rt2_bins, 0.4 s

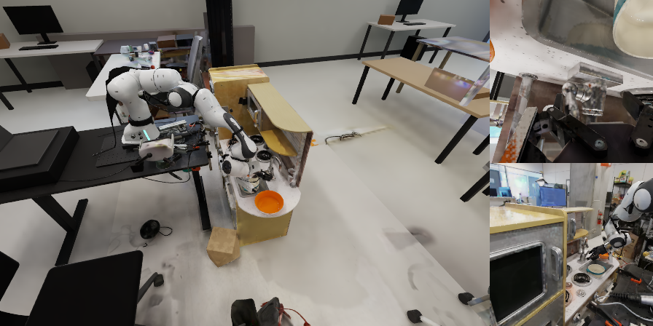R 689 -355 52, 74 28 -61, -45 88 -14, 87. Camera 339 -1246 999, 17 72 -67, 97 -23 0

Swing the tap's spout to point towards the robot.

0 127 111 175 153 137 104 8
